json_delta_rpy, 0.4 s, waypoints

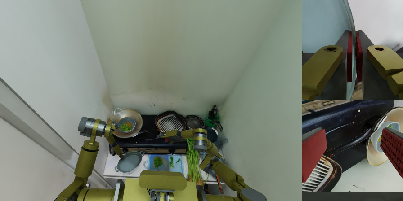R 410 -24 385, 26 55 -80, 7 81 58, 59. L 345 296 129, -20 -23 -95, 68 66 -31, 3. Camera -69 28 1361, 65 4 -76, 5 -100 0

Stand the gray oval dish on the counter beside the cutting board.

{"right": {"grip": 0.72}, "left": {"position": {"x": -18.8, "y": 18.5, "z": -28.3}, "rotation": {"roll": 1.3, "pitch": 0.8, "yaw": -1.1}, "grip": 0.00}}
